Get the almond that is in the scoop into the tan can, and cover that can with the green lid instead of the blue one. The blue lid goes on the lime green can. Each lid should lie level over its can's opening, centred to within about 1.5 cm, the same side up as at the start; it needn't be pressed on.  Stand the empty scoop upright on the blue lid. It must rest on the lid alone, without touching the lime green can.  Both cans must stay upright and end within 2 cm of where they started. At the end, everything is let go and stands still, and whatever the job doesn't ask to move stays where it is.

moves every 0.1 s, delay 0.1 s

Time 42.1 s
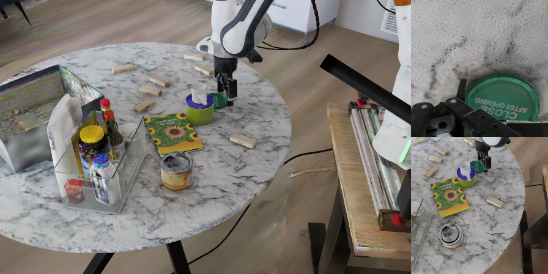C539 R516708557501600499530498405088e585559517

R483509503
R482509503
R485509503
R488509503501503500500
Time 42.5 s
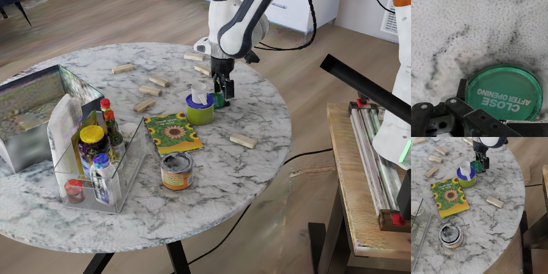C539 R513708557500600499531499405088e584559517

R491509503501503500500
R492509504501503500500
R492508504501503500500
R492508504501503500500
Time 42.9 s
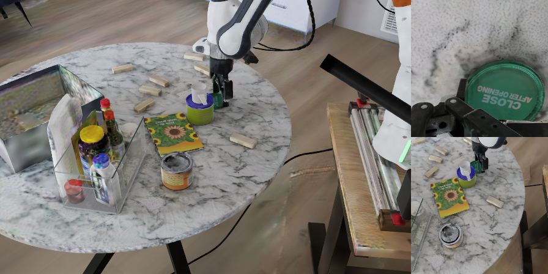C539 R513709557500600499530499405088e583560517

R493507504
R495506503
R498504503
R500501503
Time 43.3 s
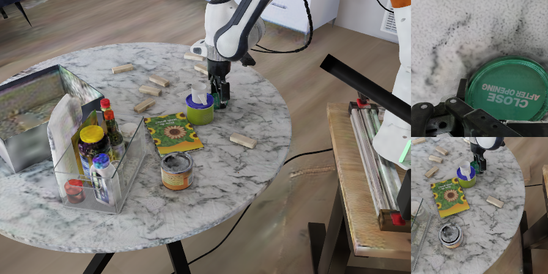C539 R511710557500600499528499404088e582562518

R501499503
R501498502
R501499501
hold
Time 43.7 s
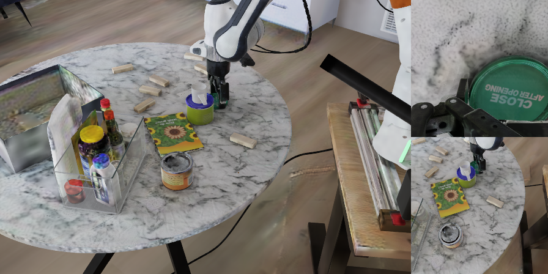C539 R511711558500600499528499404088e581562518

hold
hold
hold
hold
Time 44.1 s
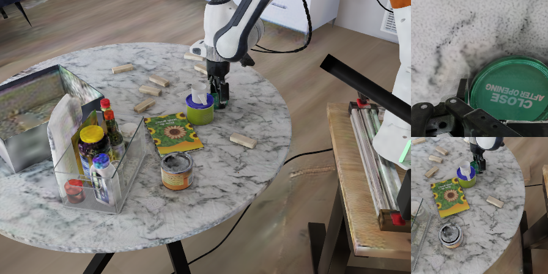C539 R511711558500600500529500404087e581562518

R502499500
R502499499
R502499499
R502499499
R502499499
R502499499
R502499499
R501499499500500500495
R501498499500500500495
R501498499
hold
R501499499500500500460
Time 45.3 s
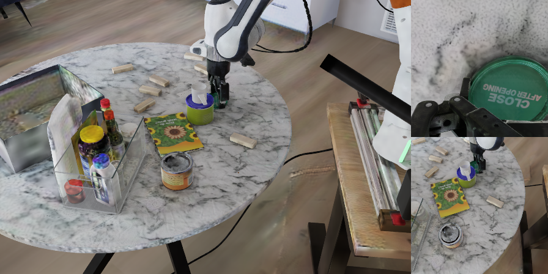C539 R511710558500600500529500404083e582562518

R501499499500500500460
R501500499500500500460
R500500500500500500460
R500493500500500500460
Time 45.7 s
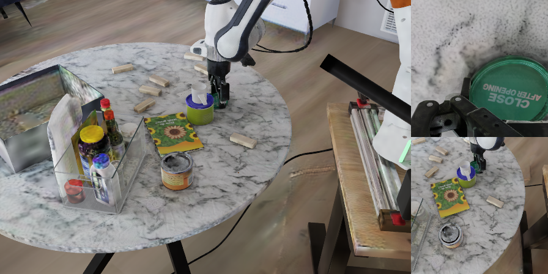C539 R511710558500600500529500404082e582561518

R500487500
R500469500500497500490
R500452500500495499490
R502435499499492499490
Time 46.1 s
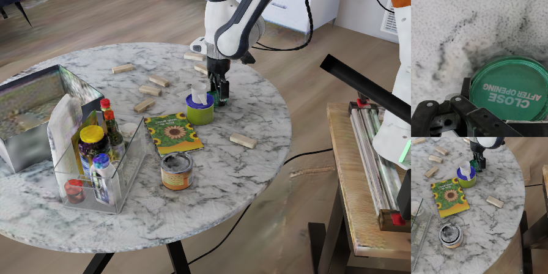C539 R510705559499600501529501404082e585558516

R503424497499489499490
R504420493498487499490
R504420490498486499490
R501426478498484499490
